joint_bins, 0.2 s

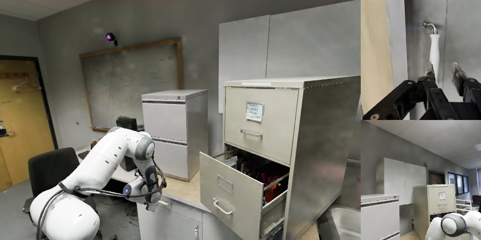R joints 2 54 16 -110 -150 147 61, 609 189 -42, 71 2 -71, -71 -1 -71, 32. Camera -171 -547 806, 81 53 -24, 54 -84 -4

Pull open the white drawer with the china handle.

128 129 128 129 129 128 127 94
